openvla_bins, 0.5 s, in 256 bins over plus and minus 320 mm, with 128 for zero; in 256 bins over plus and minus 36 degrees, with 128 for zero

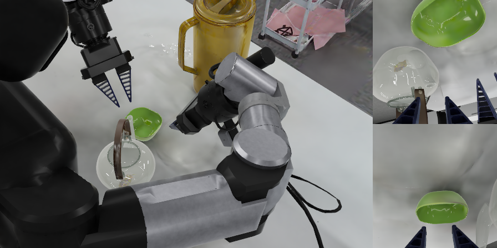R -23 -4 1095, -45 29 84, -55 65 -52, 28. L -148 -55 1086, 36 88 31, 90 -41 13, 28. Camera 946, 0 -63 -78

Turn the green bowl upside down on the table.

128 128 128 128 128 128 70 129 127 147 121 62 85 69
